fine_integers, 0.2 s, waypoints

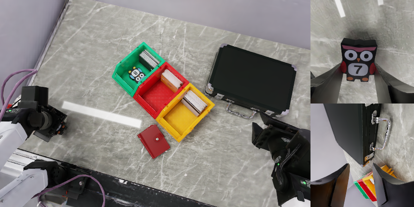R 347 -296 139, 73 -7 -68, -68 6 -73, 43. L 161 375 37, 7 32 -95, 97 -26 -1, 53. Camera 143 -4 766, 26 7 -96, 27 -96 0
34670,-29617,13923,-16717,18225,-7946,4300,16113,37471,3687,-23064,-17668,-3748,5344

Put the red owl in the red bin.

34979,-29636,14230,-16628,18152,-8033,4360,16230,37486,5510,-23047,-17730,-3776,1293
